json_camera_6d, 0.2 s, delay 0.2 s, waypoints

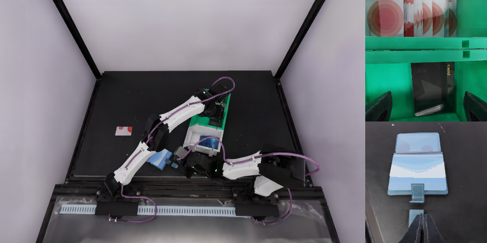R -20 184 931, -69 -6 72, 51 -74 43, 0. L 155 -34 1041, 25 22 94, 94 16 -29, 66. Camera 965, -2 -51 -86
{"right": {"position": [-0.020, 0.184, 0.931], "rotation": [-0.512, -0.668, -0.540, 0.514, -0.742, 0.430], "gripper": 0.000}, "left": {"position": [0.155, -0.034, 1.041], "rotation": [0.217, -0.962, 0.163, 0.944, 0.165, -0.285], "gripper": 0.066}}

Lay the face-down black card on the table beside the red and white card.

{"right": {"position": [-0.020, 0.184, 0.931], "rotation": [-0.513, -0.668, -0.540, 0.510, -0.743, 0.434], "gripper": 0.000}, "left": {"position": [0.169, -0.028, 1.066], "rotation": [0.241, -0.962, 0.131, 0.933, 0.193, -0.302], "gripper": 0.066}}
